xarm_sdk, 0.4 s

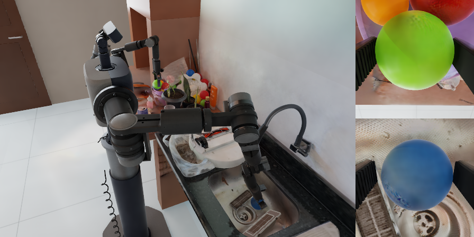R 589 -469 -110, 43 3 -90, -8 -99 -7, 72. L 389 553 123, 0 0 -100, 0 -100 0, 67. Camera -67 -994 902, 31 77 -56, 93 -37 0
right.set_servo_cartesian([589.3, -469.0, -110.2, -175.6, -25.3, -6.6])
right.set_gripper_position(821)
left.set_servo_cartesian([389.4, 553.1, 123.0, 179.9, -0.1, 0.2])
left.set_gripper_position(756)

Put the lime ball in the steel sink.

right.set_servo_cartesian([590.6, -468.2, -84.2, -176.0, -25.3, -6.4])
right.set_gripper_position(849)
left.set_servo_cartesian([390.3, 552.5, 149.5, 180.0, -0.5, 0.5])
left.set_gripper_position(705)
